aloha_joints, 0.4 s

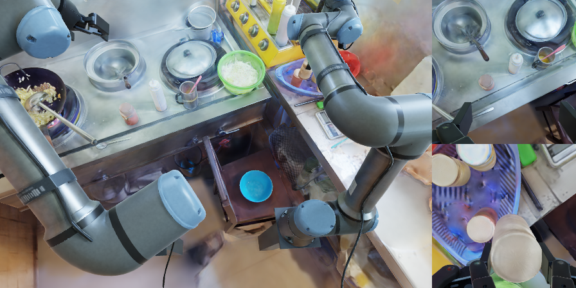R joints -88 -110 -76 -83 90 109, 640 -415 215, 1 0 -100, -95 31 -1, 50. L joints -57 -73 -74 -101 74 34, 439 341 546, 46 -5 -89, -9 -100 1, 88. Camera -134 25 999, 46 -2 -89, -5 -100 -1
[-0.999, -1.271, -1.287, -1.765, 1.285, 0.589, 1.00, -1.537, -1.917, -1.335, -1.453, 1.569, 1.908, 0.57]

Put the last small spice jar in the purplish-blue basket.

[-0.999, -1.271, -1.287, -1.765, 1.285, 0.589, 1.00, -1.507, -2.178, -0.961, -1.571, 1.569, 2.163, 0.12]
